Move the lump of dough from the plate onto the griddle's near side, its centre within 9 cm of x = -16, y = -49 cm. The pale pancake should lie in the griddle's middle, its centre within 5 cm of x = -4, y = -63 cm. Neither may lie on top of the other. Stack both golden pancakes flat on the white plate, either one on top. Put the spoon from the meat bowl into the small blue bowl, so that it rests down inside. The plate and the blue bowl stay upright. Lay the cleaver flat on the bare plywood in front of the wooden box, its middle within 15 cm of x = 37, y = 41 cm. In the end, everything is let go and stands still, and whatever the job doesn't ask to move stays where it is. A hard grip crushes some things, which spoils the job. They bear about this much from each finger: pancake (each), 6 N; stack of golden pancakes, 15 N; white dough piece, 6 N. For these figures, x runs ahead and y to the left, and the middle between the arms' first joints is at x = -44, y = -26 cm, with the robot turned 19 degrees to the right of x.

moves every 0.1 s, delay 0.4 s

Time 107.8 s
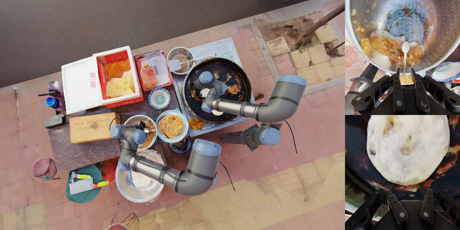C582 R540809346487599499538504407075 L452780264541591507483500599034

R531500512500518501500
R534500504500509500500
R535500500500504500500
R530500497
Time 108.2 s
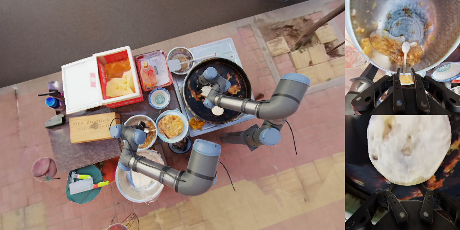C582 R546809357486599504500504400075 L452780264541591507483500599034

R524499497
R509495499
R498491501
R489474502
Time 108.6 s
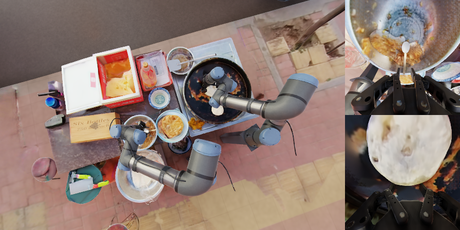C582 R558809358486599505488504401075 L452780264541591507483500599034

R486459502
R488442502
R491438502
R495448502
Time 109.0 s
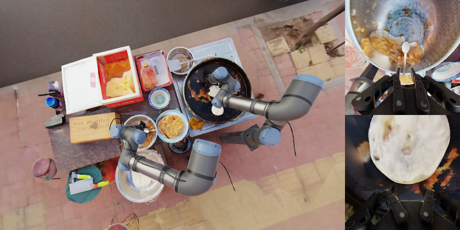C582 R561807358486599506488504401075 L452780264541591507483500599034

R496463501
R498484501
R498492500
hold
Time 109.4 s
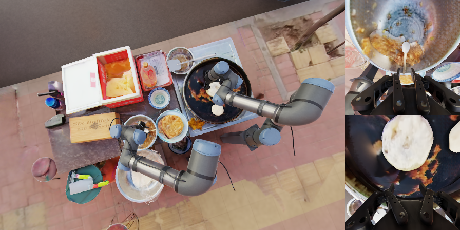C582 R558788358486599506488504401075 L452780264541591507483500599034

hold
hold
hold
L502504500
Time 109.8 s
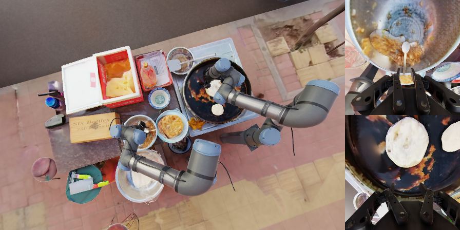C582 R557782358486599506488504401075 L452781264541591507483500599034

L503508501500501500500
L507517501500503499500
L509522502500504499500
L511525502500504500500
L510524502500503500500
L509520501
L508517500
L506511500
